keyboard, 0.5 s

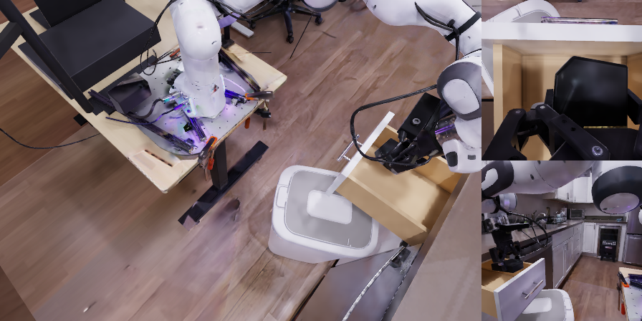R 437 664 349, -22 96 20, 65 -1 76, 79. Camera 626, 0 89 45, 100 0 0

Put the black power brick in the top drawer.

> w1 x39
